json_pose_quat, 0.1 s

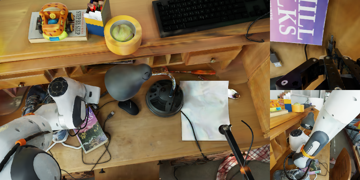R 629 100 17, 20 -20 -96, 82 57 5, 12. Camera 244 -69 1115, 36 -1 -93, -4 -100 0
{"arm": {"position": [0.629, 0.100, 0.017], "rotation": [0.139, 0.459, 0.876, -0.044], "gripper": 0.012}}

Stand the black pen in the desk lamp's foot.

{"arm": {"position": [0.599, 0.097, 0.065], "rotation": [0.135, 0.459, 0.877, -0.046], "gripper": 0.000}}
